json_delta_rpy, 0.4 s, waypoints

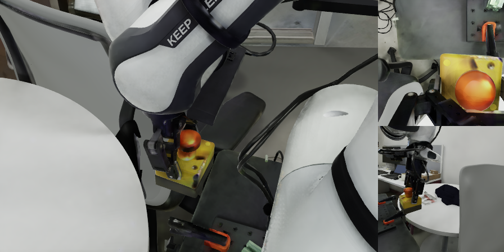R 182 209 185, 0 -23 -97, -100 4 -1, 75. Camera -264 48 795, 63 22 -75, 33 -95 0

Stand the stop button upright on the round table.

{"arm": {"position": {"x": -50.8, "y": 166.0, "z": -60.8}, "rotation": {"roll": -0.6, "pitch": 0.3, "yaw": 12.5}, "grip": 0.40}}
